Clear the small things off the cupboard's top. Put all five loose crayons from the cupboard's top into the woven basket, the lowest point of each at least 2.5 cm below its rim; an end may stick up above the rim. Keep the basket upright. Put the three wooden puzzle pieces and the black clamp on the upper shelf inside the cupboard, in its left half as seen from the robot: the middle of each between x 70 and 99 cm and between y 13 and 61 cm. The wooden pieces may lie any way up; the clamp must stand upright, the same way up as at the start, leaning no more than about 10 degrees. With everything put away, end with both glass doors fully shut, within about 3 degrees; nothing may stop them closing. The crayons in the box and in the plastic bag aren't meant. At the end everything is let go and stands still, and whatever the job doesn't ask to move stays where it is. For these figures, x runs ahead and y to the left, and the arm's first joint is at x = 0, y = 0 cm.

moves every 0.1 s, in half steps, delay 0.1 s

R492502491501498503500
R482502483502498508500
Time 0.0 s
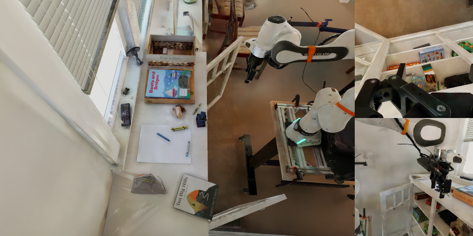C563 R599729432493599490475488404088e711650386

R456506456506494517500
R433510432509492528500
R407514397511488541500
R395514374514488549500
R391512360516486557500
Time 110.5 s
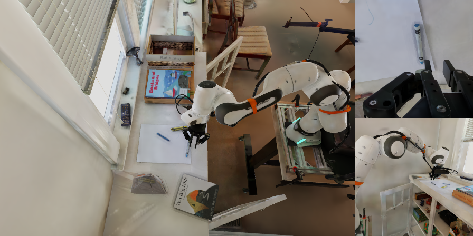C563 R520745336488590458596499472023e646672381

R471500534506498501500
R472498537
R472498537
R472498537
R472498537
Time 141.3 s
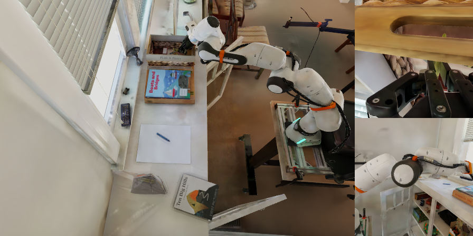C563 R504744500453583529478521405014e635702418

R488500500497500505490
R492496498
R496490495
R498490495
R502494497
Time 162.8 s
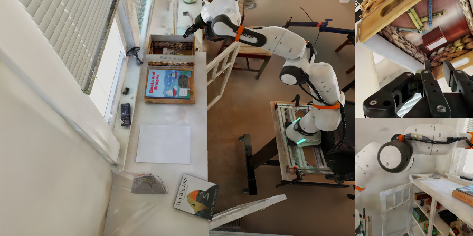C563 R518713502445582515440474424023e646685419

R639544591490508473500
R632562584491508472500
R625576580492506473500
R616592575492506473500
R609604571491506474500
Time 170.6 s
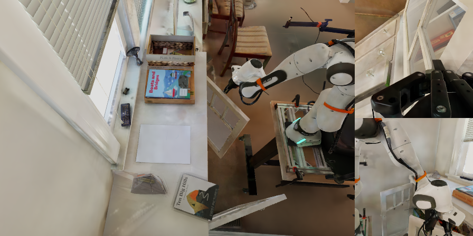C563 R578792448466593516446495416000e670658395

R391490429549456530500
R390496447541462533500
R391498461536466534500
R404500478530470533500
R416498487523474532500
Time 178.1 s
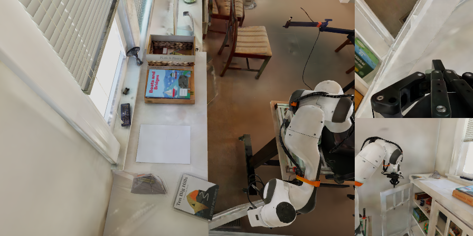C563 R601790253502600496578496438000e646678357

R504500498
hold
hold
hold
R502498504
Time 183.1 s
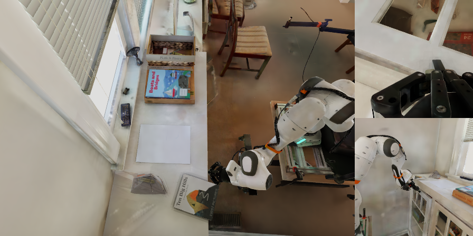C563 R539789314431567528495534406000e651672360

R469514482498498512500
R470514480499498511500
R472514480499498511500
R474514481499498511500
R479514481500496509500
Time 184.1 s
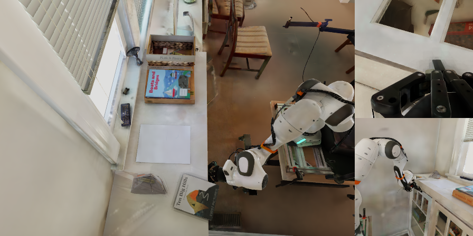C563 R534789314428564527492531405000e648675359

R494514483
R493510489
R494506494
R494500499
R495496502
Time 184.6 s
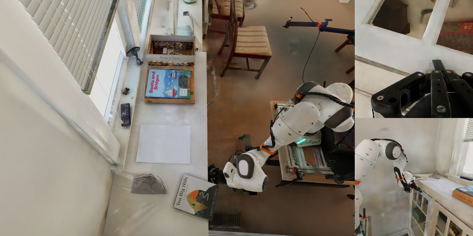C563 R534791311427563526493531405000e648676357

R494496503
R507494499501500503540
R519492495501500503540
R541488489501500503540
R563486483500500500540
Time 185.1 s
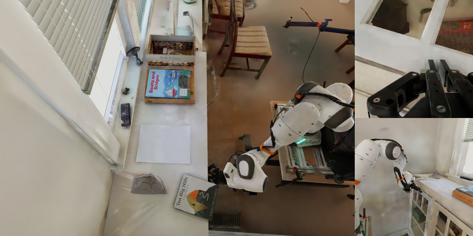C563 R534791310426562526493531405021e648676357

R567486487501500498540
R569484496501502498540
R559482506501502498540
R550484512502502497539
R544486516502502497530
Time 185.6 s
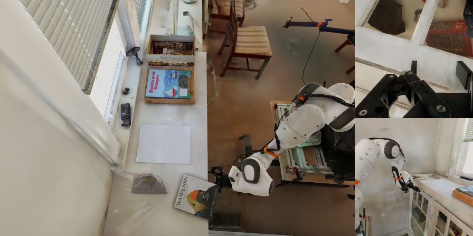C563 R540790306425561525494530405067e650675355

R539488517502504497521
R537490516502504497512
R535490515
R535492515
R533492514
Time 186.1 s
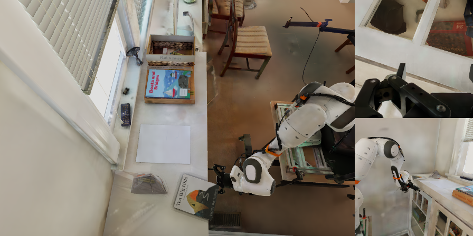C563 R541789306425561525493531405088e651674356

R527496513
R517500510
R506502506
R498504503
R495506502
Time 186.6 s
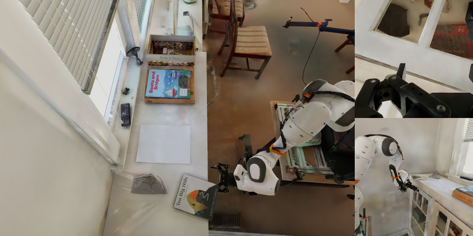C563 R545788308426562527492531405088e654671356

R494504499
R496504495
R497504494
R495504493
R496504495
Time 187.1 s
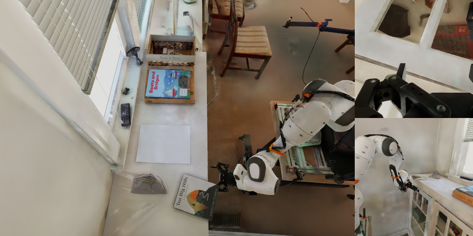C563 R545788308426562527492531405088e654671357

R496504495
R495504497
R495504497
R493504496
R493502496
R495502497
R497500498
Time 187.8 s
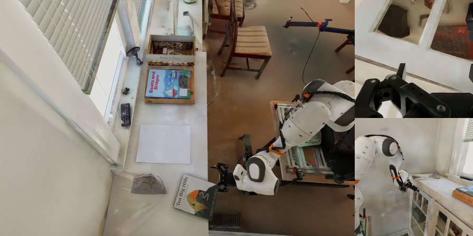C563 R545789308426562527492531405088e653671357

hold
hold
hold
hold
hold
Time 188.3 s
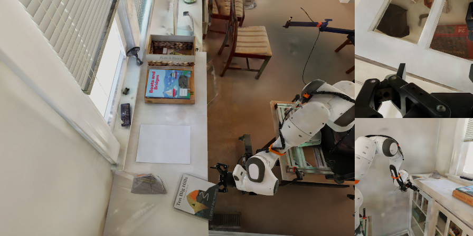C563 R545789308426562527492531405088e653672356

hold
hold
hold
hold
hold
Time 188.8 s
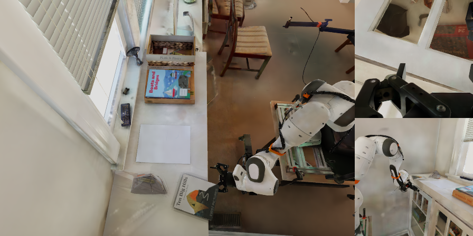C563 R545789308426562527492531405088e653672356

hold
hold
hold
hold
hold
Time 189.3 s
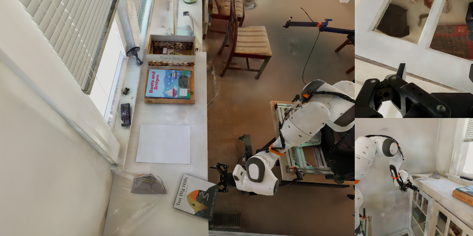C563 R545789308426562527492531405088e653672356

done
